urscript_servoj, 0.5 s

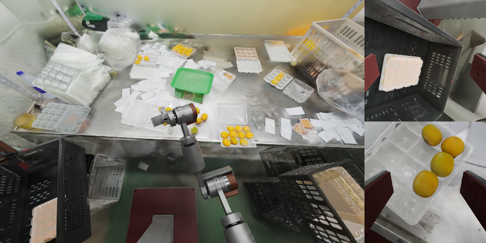R joints 156 -102 -102 -57 10 89 -4, 699 -70 129, 51 23 -83, 40 -92 0, 63. L joints -138 -45 114 -65 -90 134 27, 398 591 167, -52 -50 -70, -51 -48 72, 84. Camera 333 -175 764, 46 -1 -89, -2 -100 0
servoj([2.7238, -1.7748, -1.7803, -0.9936, 0.1763, 1.5580, -0.0651]) # right
rq_move(64) # right
servoj([-2.4143, -0.7935, 1.9841, -1.1396, -1.5761, 2.3338, 0.4669]) # left
rq_move(0) # left

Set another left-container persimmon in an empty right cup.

servoj([2.6650, -1.7961, -1.8121, -0.8818, 0.0931, 1.3821, 0.0556]) # right
rq_move(1) # left
